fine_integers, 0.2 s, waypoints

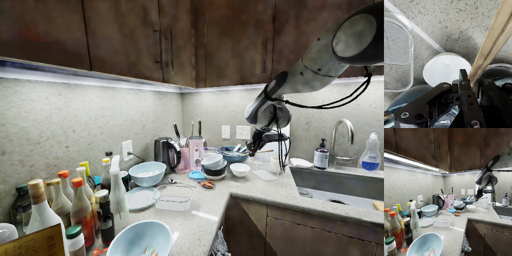R 632 -309 188, 35 -5 -94, 23 97 4, 12. Camera 150 444 488, 80 -57 -17, -59 -81 -3
63212,-30862,18792,3274,27635,-55,1207

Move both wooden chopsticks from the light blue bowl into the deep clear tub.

59840,-43780,18363,4765,27298,-800,27
